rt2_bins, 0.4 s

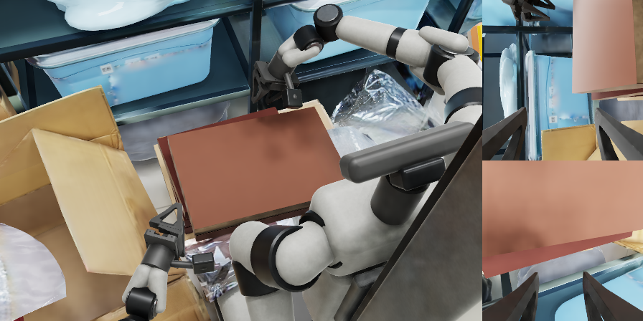R 479 -1 121, 0 43 -90, 2 90 43, 38. L 234 282 130, 80 -59 -14, -13 7 -99, 59. Camera -263 322 1082, 51 -19 -84, -34 -94 0

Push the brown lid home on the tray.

0 127 128 127 128 128 128 142 128 128 128 128 128 128 86
